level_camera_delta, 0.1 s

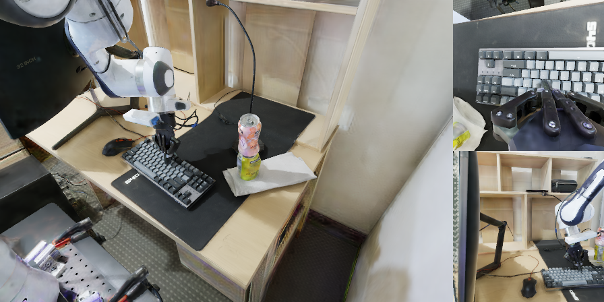R -198 561 614, 1 94 -35, -75 24 61, 1. Camera 623, 0 65 76, 100 0 0

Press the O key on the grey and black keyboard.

R501501499500500500499
